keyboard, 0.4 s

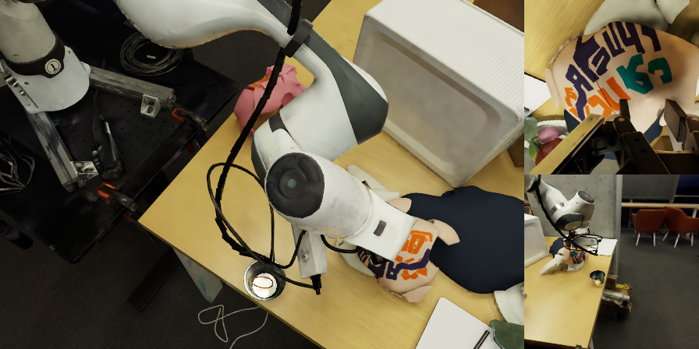R 219 628 251, 54 82 18, -17 -10 98, 39. Camera 751, 0 86 50, 100 0 0

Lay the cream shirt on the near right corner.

> r1 s1 x39
